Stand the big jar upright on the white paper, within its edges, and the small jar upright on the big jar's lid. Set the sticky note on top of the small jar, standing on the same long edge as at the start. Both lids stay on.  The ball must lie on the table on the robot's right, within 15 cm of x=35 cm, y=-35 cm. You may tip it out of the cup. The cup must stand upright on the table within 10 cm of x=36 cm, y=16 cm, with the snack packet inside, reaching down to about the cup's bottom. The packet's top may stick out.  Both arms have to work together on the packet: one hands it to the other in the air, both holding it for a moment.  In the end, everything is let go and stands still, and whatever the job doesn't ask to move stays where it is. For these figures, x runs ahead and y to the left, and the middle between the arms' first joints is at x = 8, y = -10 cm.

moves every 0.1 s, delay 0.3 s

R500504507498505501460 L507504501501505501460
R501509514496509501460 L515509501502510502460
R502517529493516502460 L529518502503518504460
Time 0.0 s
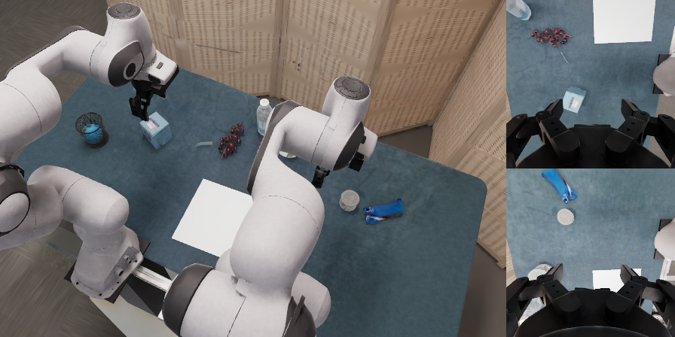C559 R541738385499600503456502410085e491653278 L426738436499600501459501409085e377654329

R502521538492522503466 L537523503504524505465
R502524544490525504475 L544526504505528505474
R502524546489527504485 L545526505506530506483
R502524547489528504494 L545527505506530506492
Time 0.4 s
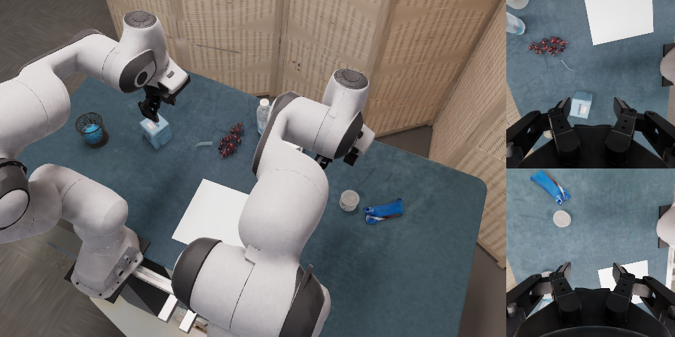C559 R541744394496600495436493423053e496649292 L437744436495600506436502423055e379652334

R502524547489528504500 L546527505505530506500
R502524546489528505500 L546527505505530506500
R502524547488527505500 L546527506506530506500
R502524548489527505500 L546527505506530505500
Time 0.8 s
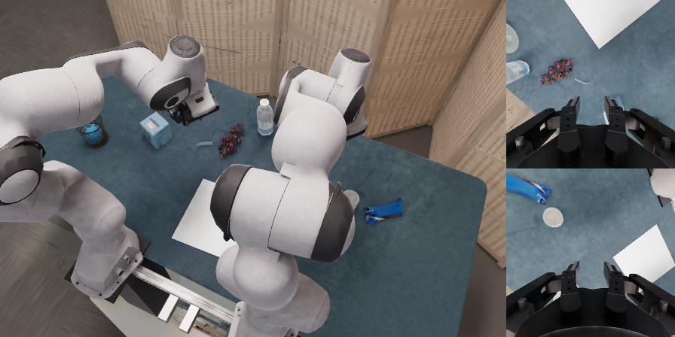C559 R541756413485597483411479459038e509648321 L456755438492598517408499460038e386648347

R501524548489528504500 L546527505505530505500
R500524546489528504500 L546526506505530506500
R501525547488527504500 L547527506506530506500
R502525548489527505500 L548527505506530506500
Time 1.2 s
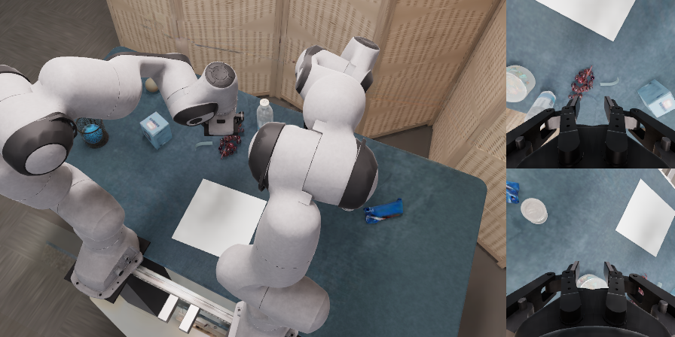C559 R542765430471593478405470497038e521656342 L474765439494596528400494500038e397646359

R502525548489528505500 L547527505506530506500
R502523545489527504500 L546525505506529505500
R501522544490525504500 L545525505505529505500
R501517535492519503500 L535521504504523504500
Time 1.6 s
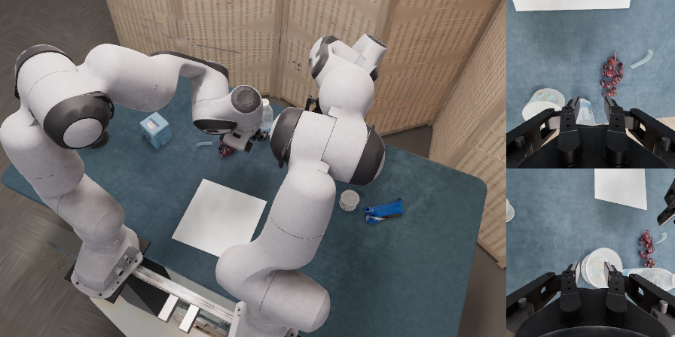C559 R542777449456587478415468542038e531671361 L493776440500593537412483544038e410650374

R502513526494514502500 L527515505503516503500
R501505513497507501500 L512506503502508501500
R499500505 L503501501
R499499499 L499500501
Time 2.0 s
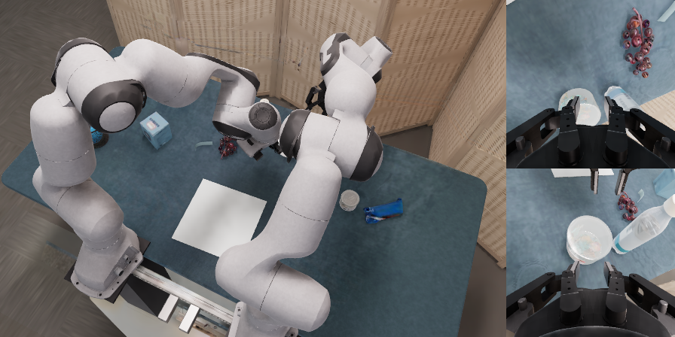C559 R543786465445582484436472572038e536687372 L510786441509591541436474572038e421656386

hold
hold
hold
hold
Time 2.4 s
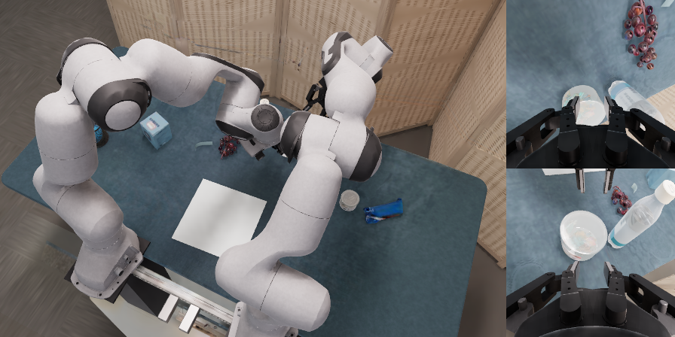C559 R543786468444582485439472574038e536690374 L512786442510590542440472575038e423658388

hold
R497514496 L503515500
R494528492 L505530502
R492538490 L508538503
R492535492 L509533506
R495523495 L508520506
R496516497 L506515504
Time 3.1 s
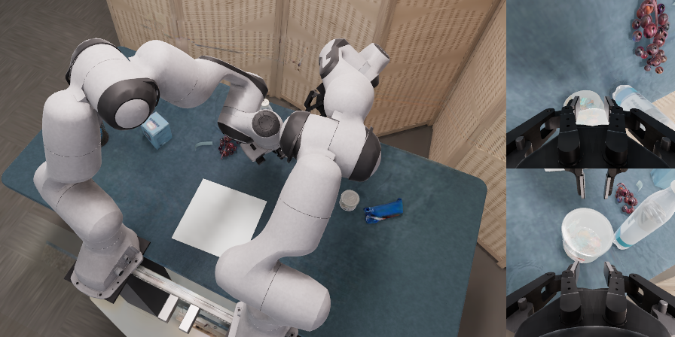C559 R541794465444581484439473574038e536691374 L513795442510591541440473575038e427660391

R497510499 L504509503
R497509499 L503506503
R499505500e495502504 L502503501
R500502500e495502503
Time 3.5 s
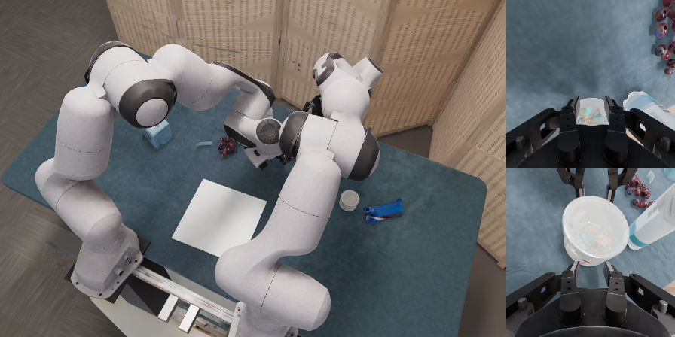C559 R539804462444581484439472574038e536692375 L516804444510590542440472575038e433667396

hold
hold
hold
hold
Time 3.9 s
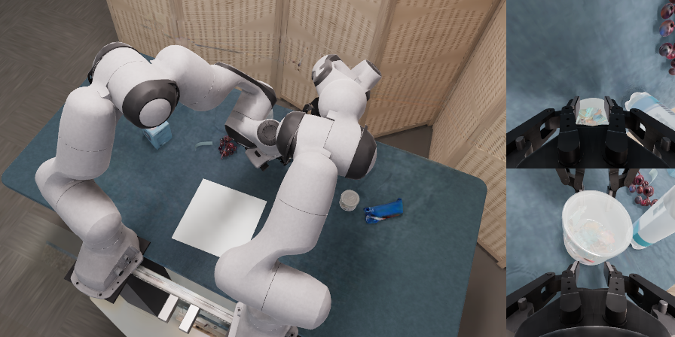C559 R538805462444582485439472574038e534692376 L516805444510590542440473575038e434668396

hold
R499500500 L501499501
R496487498 L500486500
R494474495 L499473499500499500500
R485471486499498500500 L490470489500497501500
R476480477498496500500 L482478480500496501500
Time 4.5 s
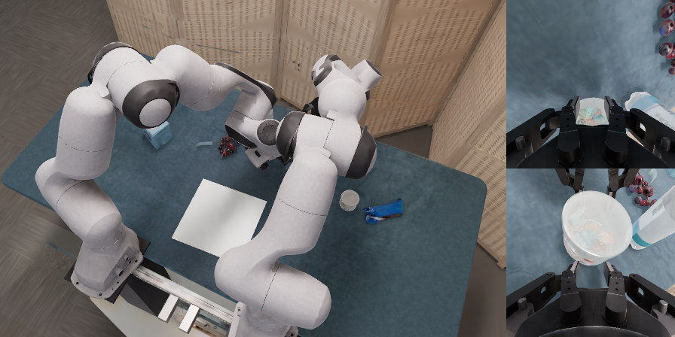C559 R538804463444582485439472574038e534690375 L516804444511590541439473575038e432666395

R480496482499496500500 L486492484500497501500
R480501483500496500500 L487495485500497500500
R478500479500496500500 L484497482501495499500
R473500474499495500500 L479497476501495500500
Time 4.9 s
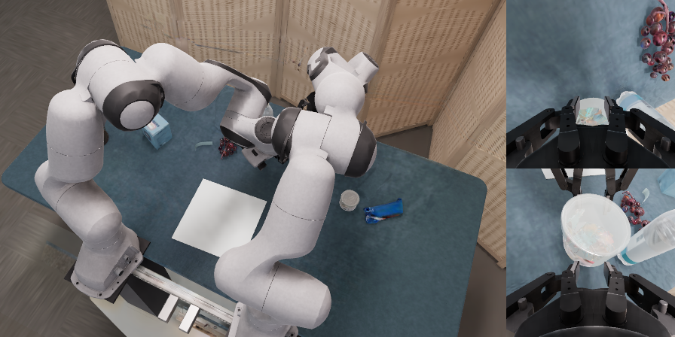C559 R532795457445582482436473572038e531682371 L511795438508591542436472572038e427660389

R472500476500495500500 L479495477501496500500
R473500477500495500500 L481495478500495500500
R473501475500495500500 L480497477500495499500
R472500475500495500500 L480496477501496500500
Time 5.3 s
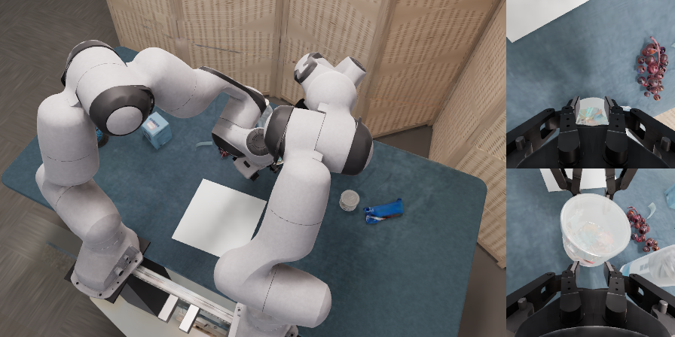C559 R523794449446582479432473568038e526675367 L503795429505590543432472567038e423656384

R473499475499495500500 L480496477501496500500
R474500475499495500500 L481496478501495500500
R473500475500495500500 L480496478501495500500
R472500475500495500500 L480496478501495500500
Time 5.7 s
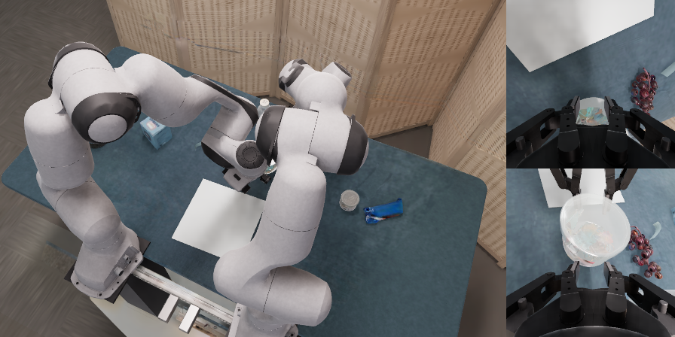C559 R512794440448581475427473563038e522670363 L494795418502591542427472563038e419653377

R473501475500496500500 L480496479500495500500
R472500475500495500500 L480496479501495500500
R472500475500495500500 L480496478501495500500
R473500475499495500500 L480497477501496500500
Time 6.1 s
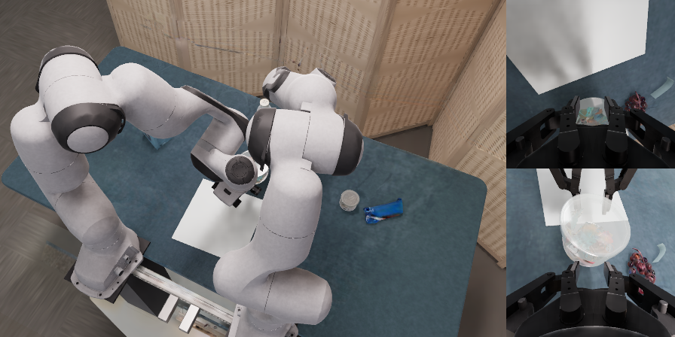C559 R502794431450582471423473557038e518665359 L486795408499591542422472557038e414650371

R473500475500496500500 L480496478501496500500
R472500475500496501500 L479496478501495500500
R472500475500495501500 L480497478501495500500
R472502475499495500500 L480499479500495500500
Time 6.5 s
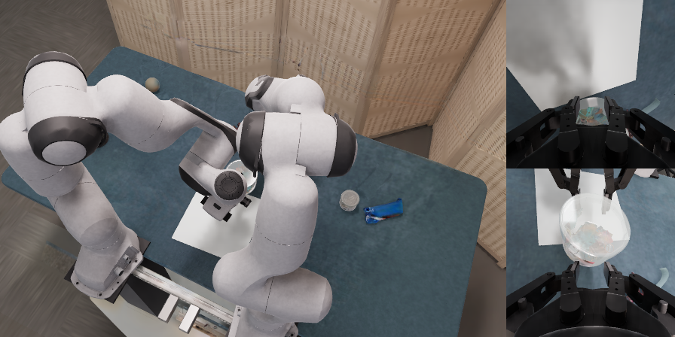C559 R493794423452582468419473552038e514661355 L478795399496590543419472552038e409648365

R475503477500496500500 L482500482500496500500
R480503481 L486500487501497500500
R486507486500498500500 L492504492
R490511490 L495508496501498500500
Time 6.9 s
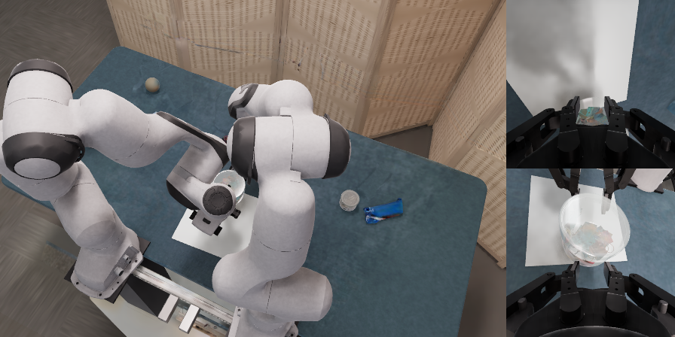C559 R481795413455582464415473545038e510659352 L468795388493591542415472545038e403647358

R490514491499498500500 L495511497
R492511492 L497508498
R495508495 L499506501
R497507496 L501506503
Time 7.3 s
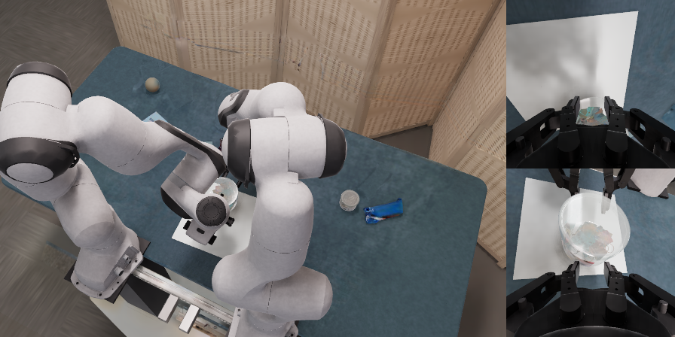C559 R477797410456582463414473544038e509658351 L465798384492590542414472543038e403647357

R497509496 L501507504
R497508496 L501506504
R497507497 L501505504
R497507497 L502505504
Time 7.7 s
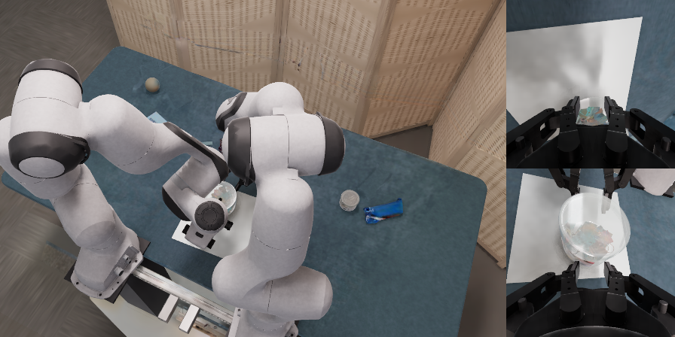C559 R476801409456582463414473543038e509660353 L464802383492590542414472543038e408648360

R497505497 L502503504
R497502497 L502500504
R497500498 L501497504
R497500497 L501497504
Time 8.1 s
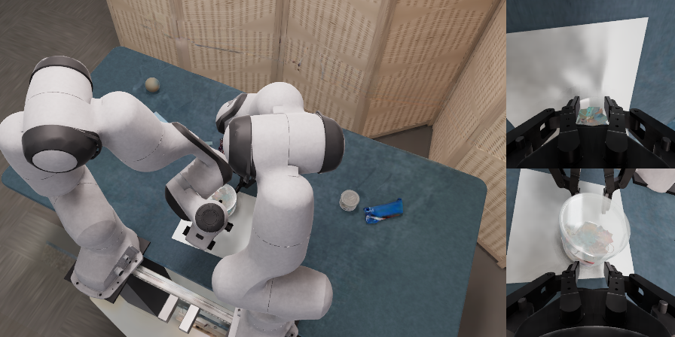C559 R476803409456582463414473543038e509661355 L464804383492590542414473543038e411648362

R497500497 L501497504
R497500497 L501498504
R497500497 L501498504
R497500497 L501498504
R497500497 L501498504
R497500497 L501498504
R497500497 L501498504
R497500496 L501498504
R501496507499499501540 L497491495
R506492517499499501540 L493485487
R508477519500500500540 L493468489501499500500
R508465512500500500532 L493457496
